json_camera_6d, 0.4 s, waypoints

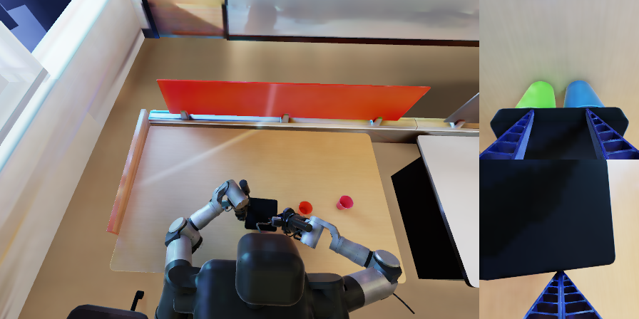R 207 298 1231, -41 0 91, 10 -99 5, 3. L 29 279 1240, 14 48 87, 10 -88 47, 64. Camera 1337, 0 -45 -89
{"right": {"position": [0.207, 0.298, 1.231], "rotation": [-0.905, -0.113, -0.411, 0.100, -0.994, 0.051], "gripper": 0.003}, "left": {"position": [0.029, 0.279, 1.240], "rotation": [-0.985, -0.025, 0.169, 0.102, -0.879, 0.465], "gripper": 0.064}}

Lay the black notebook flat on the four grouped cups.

{"right": {"position": [0.192, 0.299, 1.227], "rotation": [-0.889, -0.107, -0.445, 0.096, -0.994, 0.049], "gripper": 0.002}, "left": {"position": [0.040, 0.278, 1.239], "rotation": [-0.979, -0.017, 0.202, 0.110, -0.883, 0.456], "gripper": 0.064}}
